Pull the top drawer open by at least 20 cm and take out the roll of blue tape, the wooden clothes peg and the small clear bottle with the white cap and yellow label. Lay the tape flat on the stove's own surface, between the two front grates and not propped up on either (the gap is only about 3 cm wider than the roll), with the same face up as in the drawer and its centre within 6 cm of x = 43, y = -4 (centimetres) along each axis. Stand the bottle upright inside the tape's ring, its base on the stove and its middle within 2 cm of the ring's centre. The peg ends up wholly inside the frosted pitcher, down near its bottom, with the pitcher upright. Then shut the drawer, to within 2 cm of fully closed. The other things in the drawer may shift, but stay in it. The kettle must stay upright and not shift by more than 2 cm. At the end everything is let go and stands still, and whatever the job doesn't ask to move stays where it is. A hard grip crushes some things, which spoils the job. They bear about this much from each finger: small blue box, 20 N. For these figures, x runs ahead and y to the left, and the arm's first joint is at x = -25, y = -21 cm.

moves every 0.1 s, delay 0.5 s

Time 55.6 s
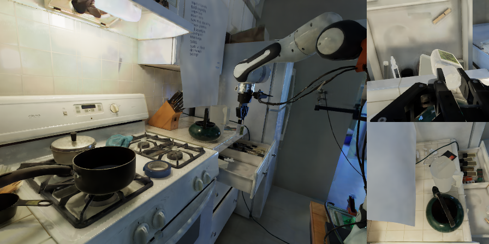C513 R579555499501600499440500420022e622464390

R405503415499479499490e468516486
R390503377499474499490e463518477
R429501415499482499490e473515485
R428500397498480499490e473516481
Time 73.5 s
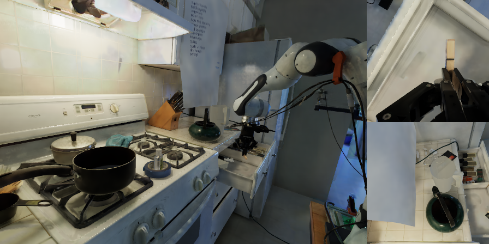C513 R596600494496599485400496499009e617474402

R502500500
R502500502
R501500502
R500500502
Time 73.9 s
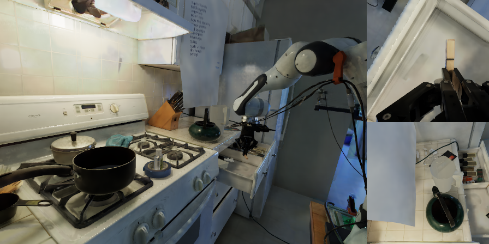C513 R597600493499599484400499499009e616474401

R499499502
R498499502
R499500502
hold
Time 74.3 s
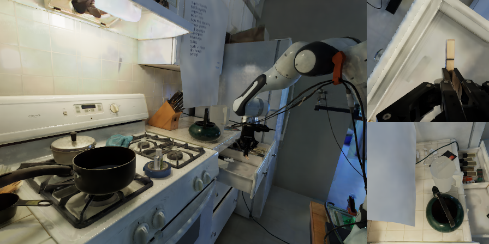C513 R598600492501599483400500499009e616474401

hold
hold
hold
hold
hold
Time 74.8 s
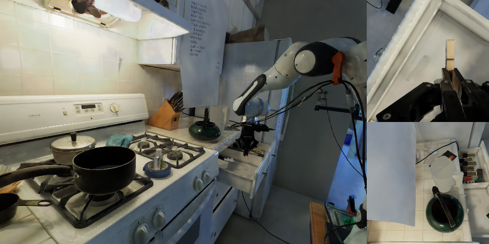C513 R598600493501599483400501499009e616474401

R498476506505498502491
R497453511510497502491
R497431515514495503491
R495417514516494504491
R494413511517494505491
R495416508517495505491
